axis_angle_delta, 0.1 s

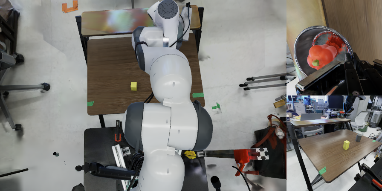R 747 -101 189, 31 -7 -95, -94 14 -32, 8. Camera 159 16 1158, 28 0 -96, -3 -100 0

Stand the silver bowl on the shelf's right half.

position: 4.7 -1.1 -0.6; rotation: 0.79 0.21 0.57 1.9; gripper: 0.0
